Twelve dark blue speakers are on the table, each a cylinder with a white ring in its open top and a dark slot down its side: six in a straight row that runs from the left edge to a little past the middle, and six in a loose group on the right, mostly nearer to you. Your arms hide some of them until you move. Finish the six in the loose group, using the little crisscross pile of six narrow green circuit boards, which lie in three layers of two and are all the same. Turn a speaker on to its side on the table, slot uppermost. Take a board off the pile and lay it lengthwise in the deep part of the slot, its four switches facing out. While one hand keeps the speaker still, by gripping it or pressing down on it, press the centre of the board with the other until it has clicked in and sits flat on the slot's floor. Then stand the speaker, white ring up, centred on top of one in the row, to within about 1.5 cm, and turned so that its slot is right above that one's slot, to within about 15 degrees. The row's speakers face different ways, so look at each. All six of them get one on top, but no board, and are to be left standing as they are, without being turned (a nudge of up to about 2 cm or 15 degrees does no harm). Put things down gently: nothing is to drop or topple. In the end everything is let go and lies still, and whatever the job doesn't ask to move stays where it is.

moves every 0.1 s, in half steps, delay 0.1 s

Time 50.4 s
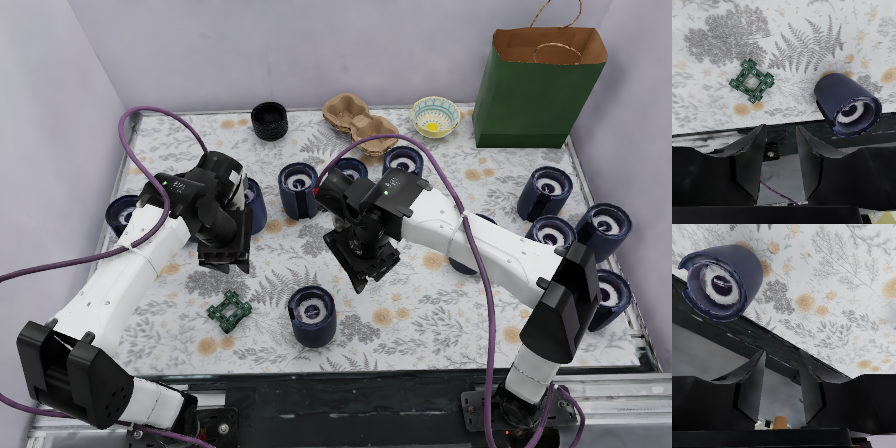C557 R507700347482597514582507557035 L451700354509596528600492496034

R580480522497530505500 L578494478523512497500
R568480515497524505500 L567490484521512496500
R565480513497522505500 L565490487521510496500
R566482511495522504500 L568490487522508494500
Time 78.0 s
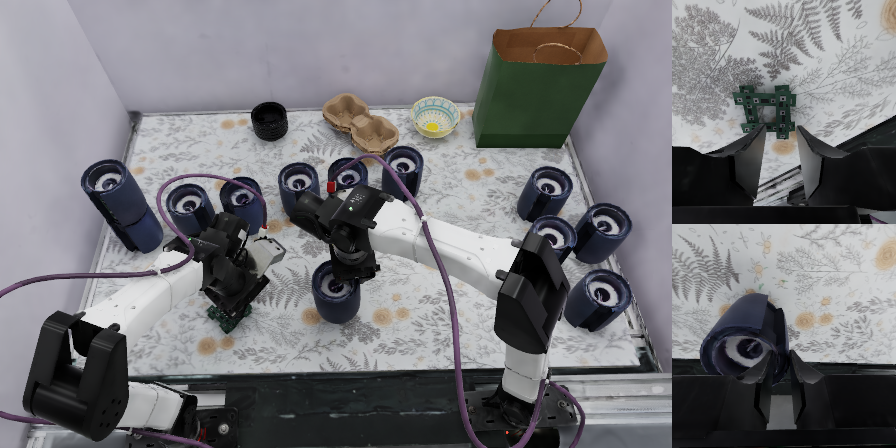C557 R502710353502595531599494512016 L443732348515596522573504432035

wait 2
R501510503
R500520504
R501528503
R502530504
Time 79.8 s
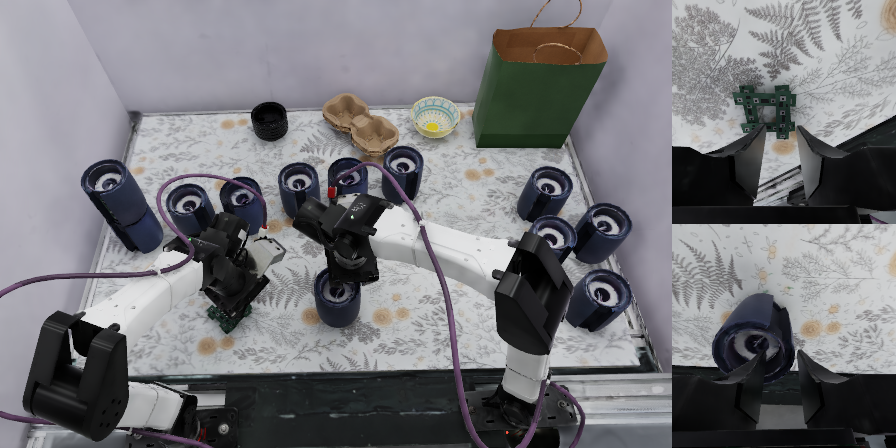C557 R501714355498594534599497512034 L443732348515596522573504432035

R511524493494500490500
R514526492494500487500
R514524492494500487500
R514524492494500490500
R511520493496500491500
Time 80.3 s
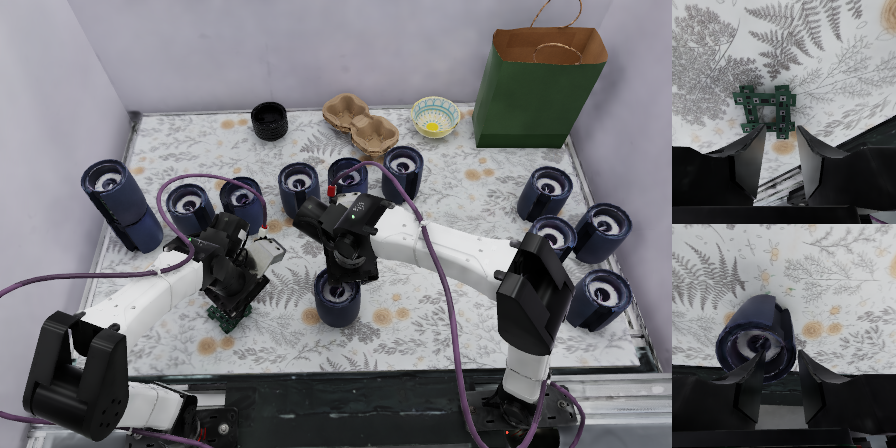C557 R501715355499594534599497512035 L443732348515596522573504432035

R510500494499500497500
R508484495502500501500
R505468499506500506500
R505452499509500512500
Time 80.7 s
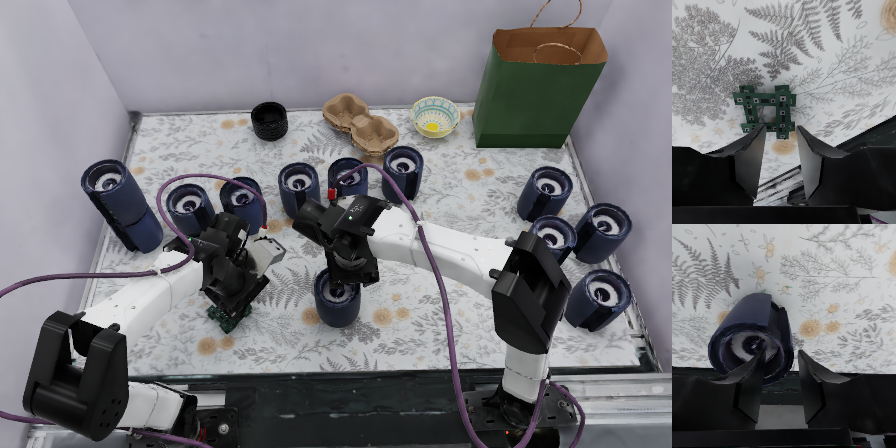C557 R502716354501595532599495512035 L443732348515596522573504432035

R504440500511500516500
R504430500512502519500
R503444499508496514500
R503462499500492507500
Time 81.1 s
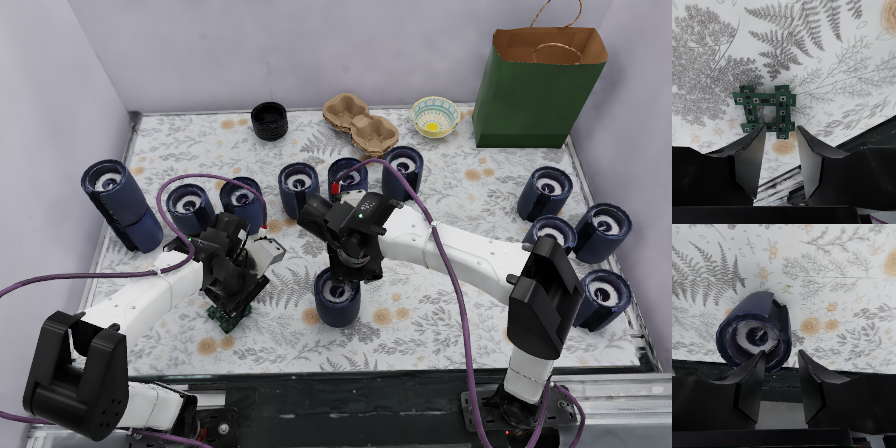C557 R502711354496593535599500512035 L443732348515596522573504432035

R499476502490480501500
R496482507483470497500
R488484509475462495500
R484496507473456491500
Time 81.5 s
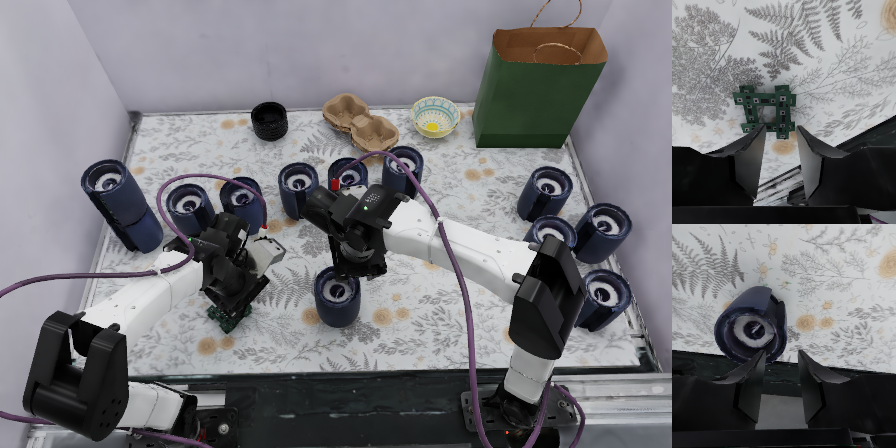C557 R503709354495595531598499518035 L443732348515596522573504432035

R487502499471456490500
R491502495470456492500
R495496492477464496500
R496490495482470499500
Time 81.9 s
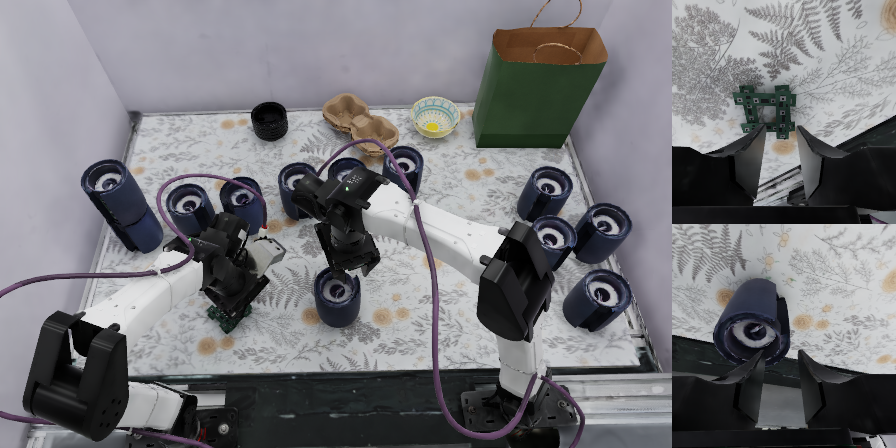C557 R501711356498599517593496536035 L443732348515596522573504432035

R499486495489480503500
R495484497494488503500
R494484499497492505500
R492484502499496506500
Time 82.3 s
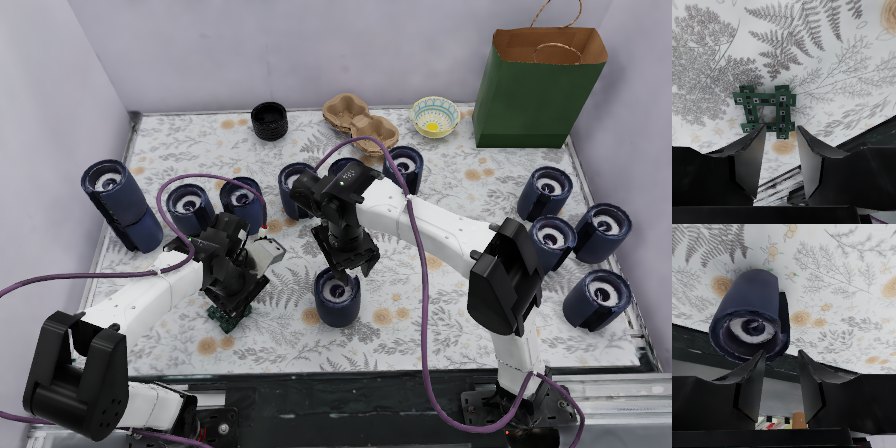C557 R502712355499599511590496544035 L443732348515596522573504432035

R491486504499496506500
R491488504499498506500
R494492503
hold
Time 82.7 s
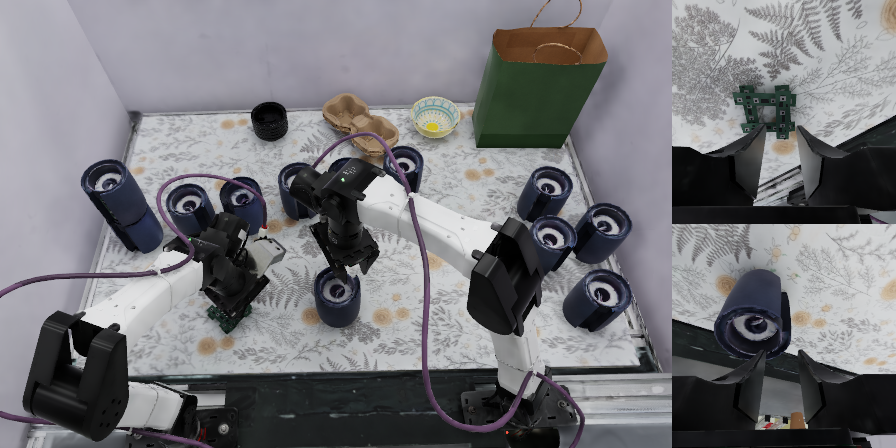C557 R501710355496599511589498546035 L443732348515596522573504432035

hold
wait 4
R503510499499502497500
R505522499497502494500
R505532499495502492500
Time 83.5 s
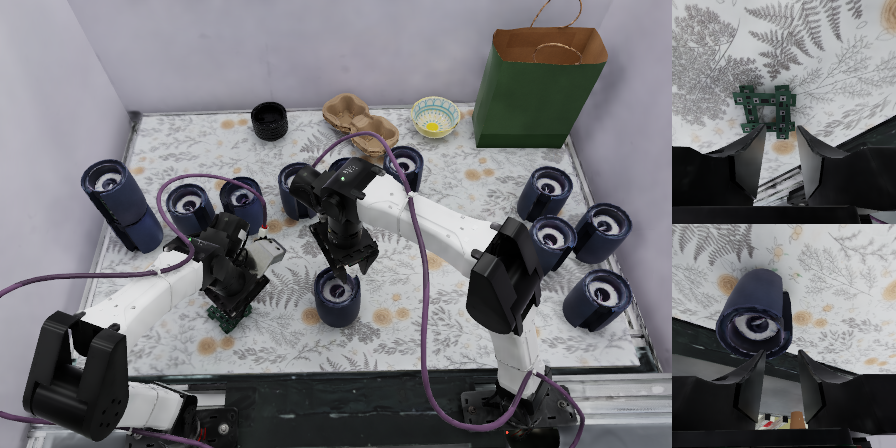C557 R501710355496599510589499546035 L443732348515596522573504432035

R508542498493502489500
R509544496491502488500
R509544496491502488500
R509540493493502489500
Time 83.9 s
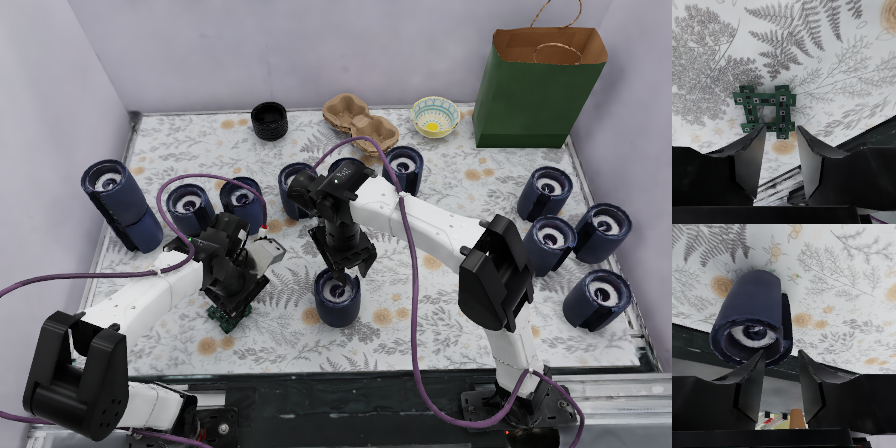C557 R501714355500600507589497546035 L443732348515596522573504432035

R509536493493502489500
R508526495495502492500
R506520494496502495500
R506512494
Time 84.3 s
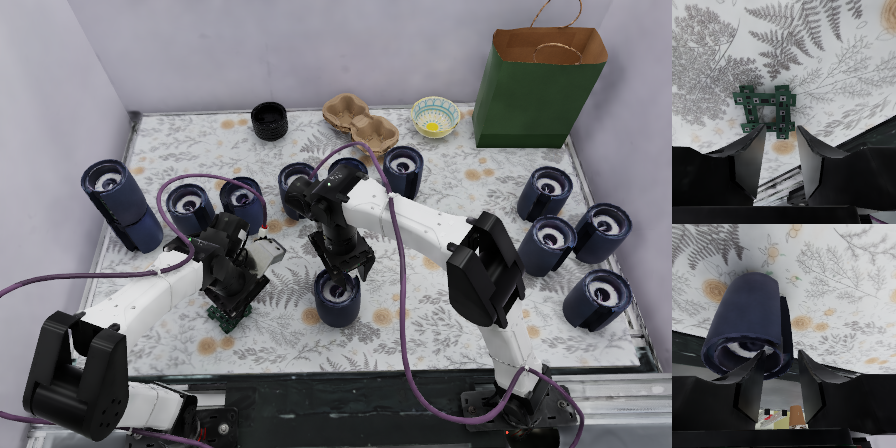C557 R501719355504600504589495546035 L443732348515596522573504432035

R506510494
R506510494
R505508496
R508510495499502497465
R508508495499502497465
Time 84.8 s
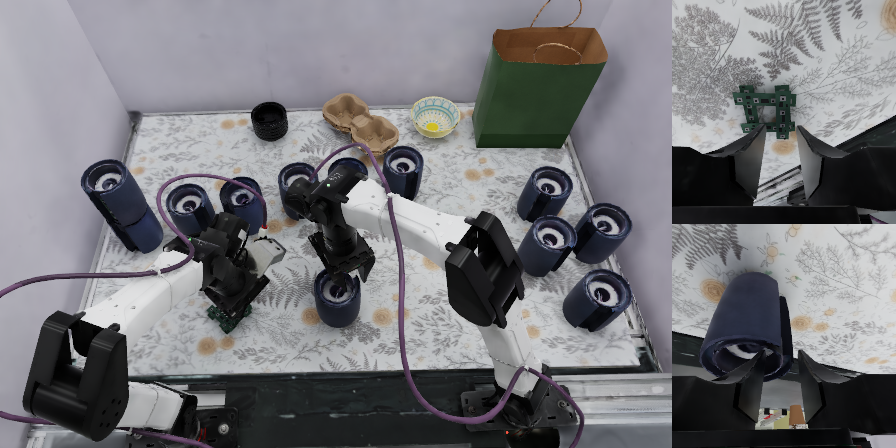C557 R501719355505600503589494546028 L443732348515596522573504432035

R504504498501502498479
R503504495498500499482
R504504493498500499482
R503504495498500499482
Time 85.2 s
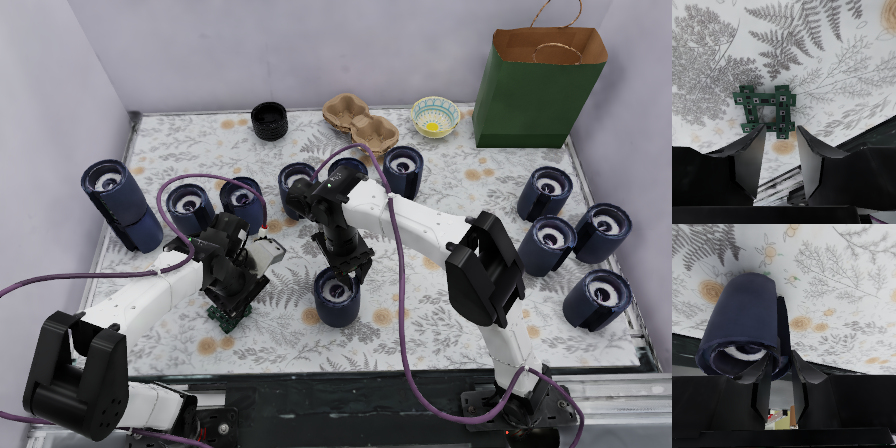C557 R502719355504600504589494545018 L443732348515596522573504432035

R503504495
R502504497
R502488497
R502474497
R502454497
R502432497
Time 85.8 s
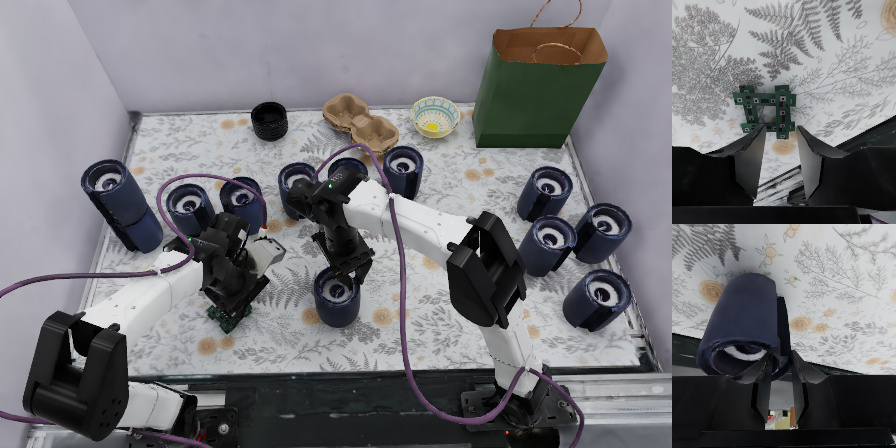C557 R502719355504600504589495545018 L443732348515596522573504432035

R501412498506496501490
R501392498513494505490
R497388501523486509490
R494388503530480508490
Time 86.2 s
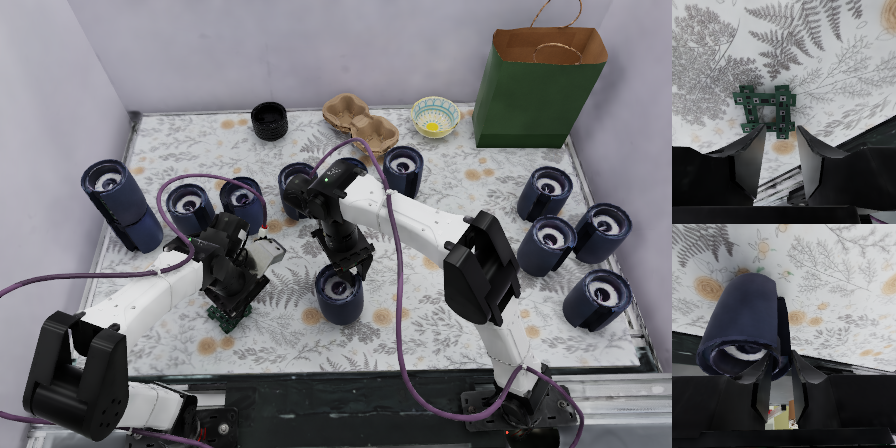C557 R503716356509600504589490545018 L443732348515596522573504432035

R490400501530476508490
R493404500529478510490
R495408504522484513490
R498408508521490515490
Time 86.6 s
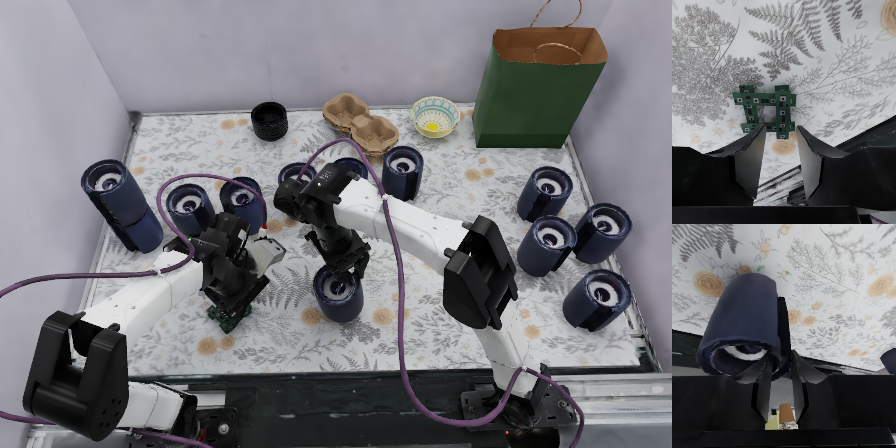C557 R502713355511599511584485551018 L443732348515596522573504432035

R498410508519492516490
R497410505518494517490
R495410504517494519490
R495412504517494519490
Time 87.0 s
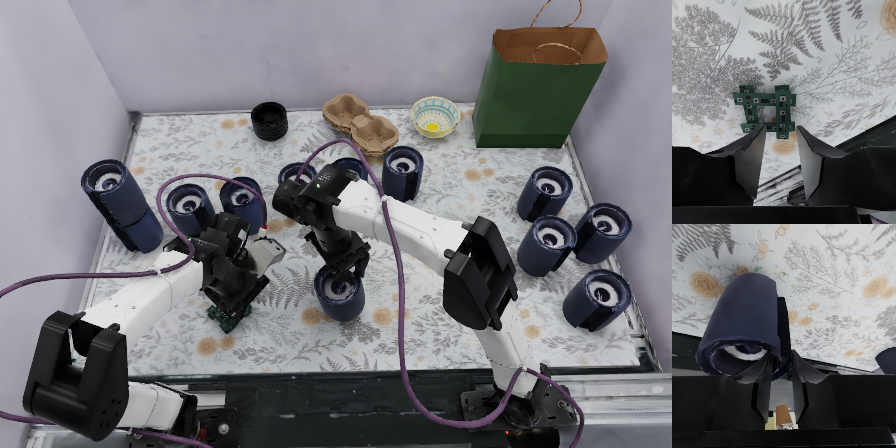C557 R502713356512598512584483552018 L443732348515596522573504432035

R495416504515494518490
R494432503514496515490
R494458503510496511490
R494488503504498505490
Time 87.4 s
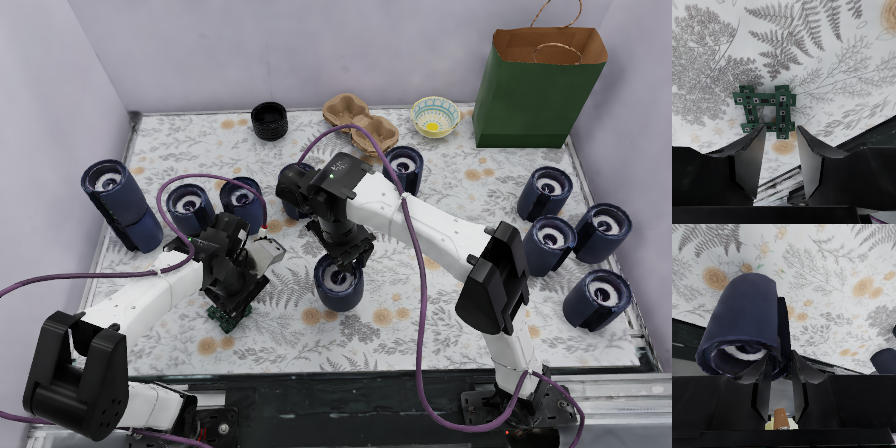C557 R502701356504598520583486553018 L443732348515597522573504432035

R492510505
R490516508
R490516508
R490516508
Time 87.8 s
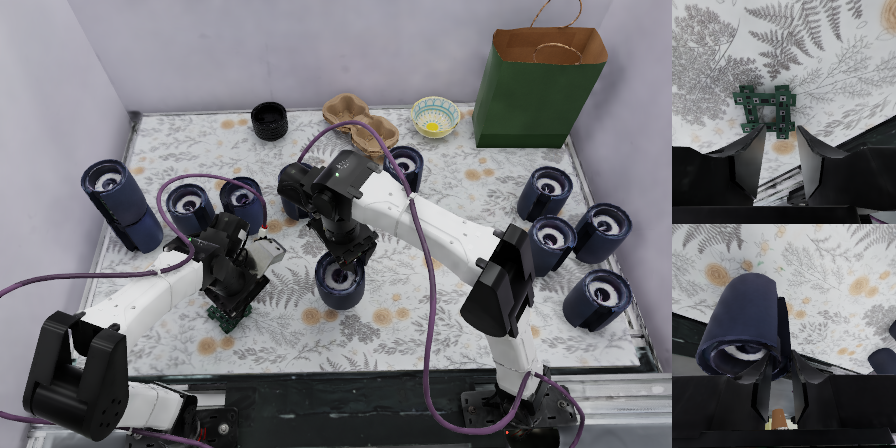C557 R503700355504598520583485554018 L443732348515597522573504432035

R490514508
R490514508
R494514506
R495510504
R499504502
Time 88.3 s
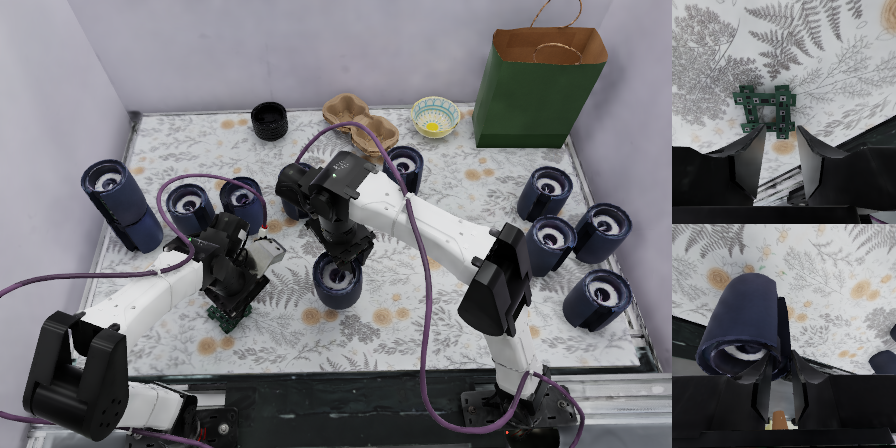C557 R502702356504598520583486554018 L443732348515597522573504432035

hold
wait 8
L501504498497500501500
L501508498492500502500
L501516498489502503500
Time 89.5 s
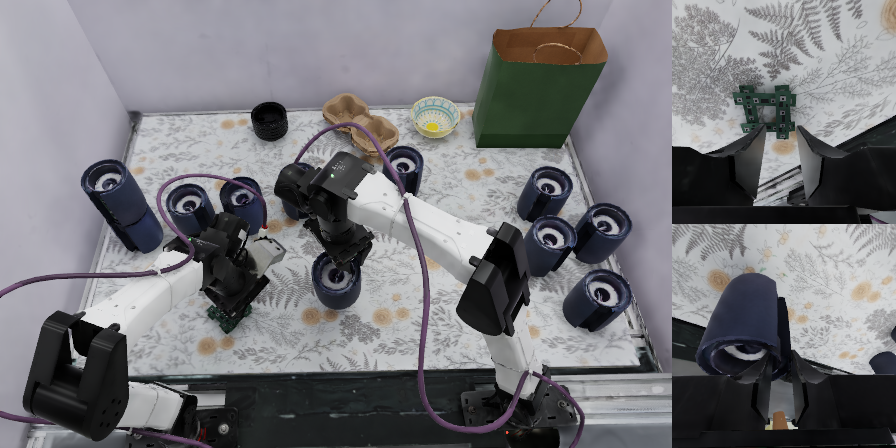C557 R501702356504598520583486554018 L443733348514597521573504432035

L503518499489502503500
L505512503495502501500
L505508508
L506508510
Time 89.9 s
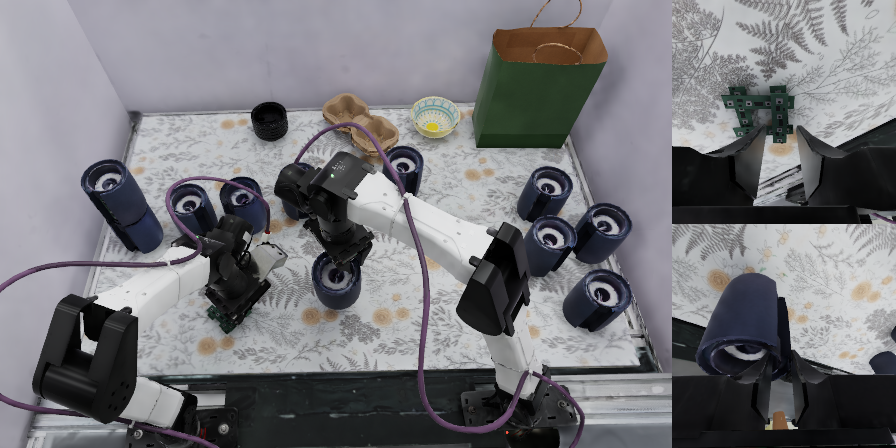C557 R501702356504598520583486554018 L443736347512598515573501432035

L506510510
L507508509
L506506506
L504504505
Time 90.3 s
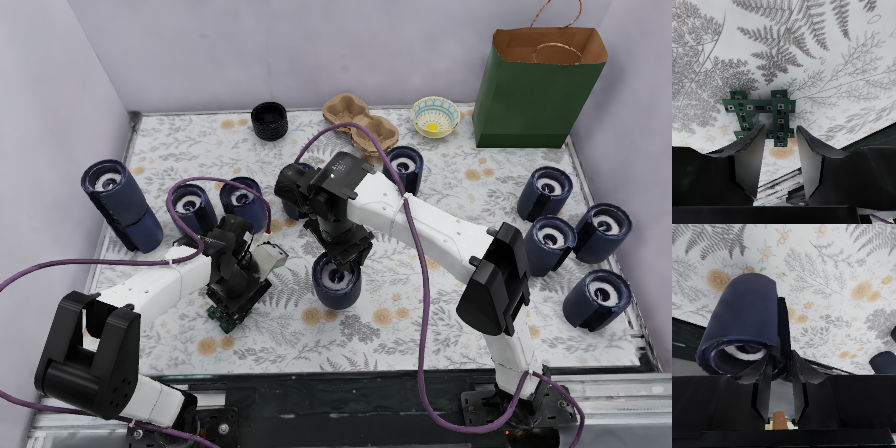C557 R501702356504598520583486554018 L443737348512598515573502432035

L503504502
L503504502
L503504502
L503502502501502498465
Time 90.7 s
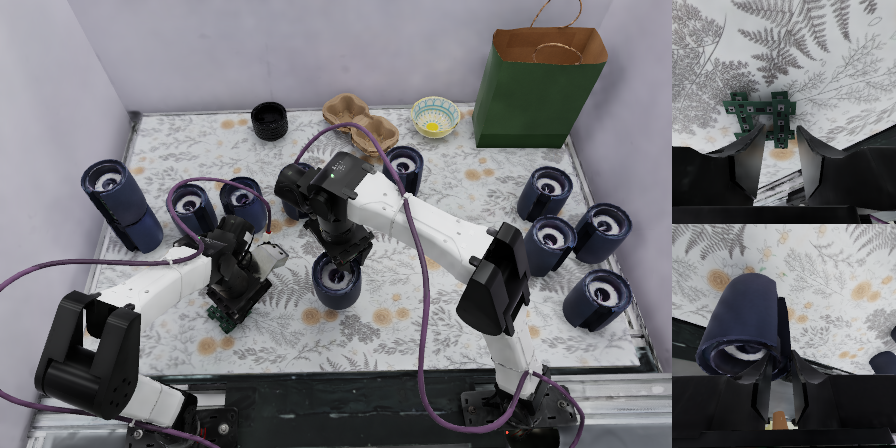C557 R501702356504598520583486554018 L443737348512598516573502431035

L502502501500502500465
L500500500500502500479
L500500500500502500485
L500500500500500500485
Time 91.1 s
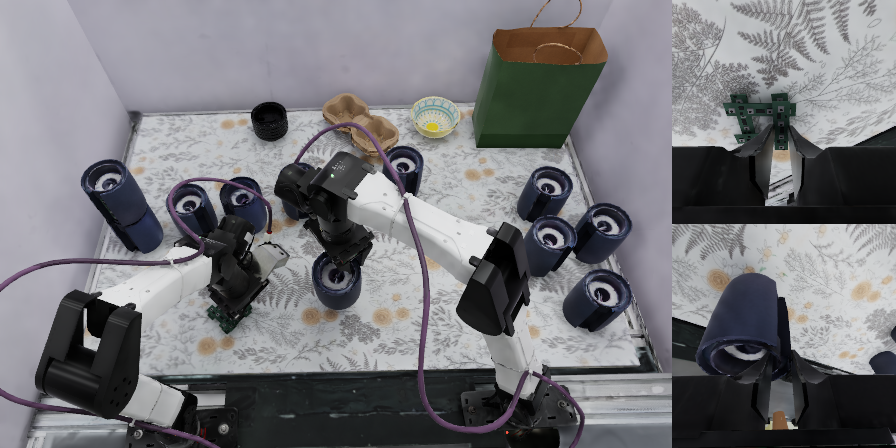C557 R501702356504598520583486554018 L443738348513598516572502431016

L500500500500500500485
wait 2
L500490500
L500480500
R500496500503494499490 L500470500
R497494501507486500490 L500458500
R495490504518476497490 L499442509501492498490
R496484507529468494490 L498426520504484498490
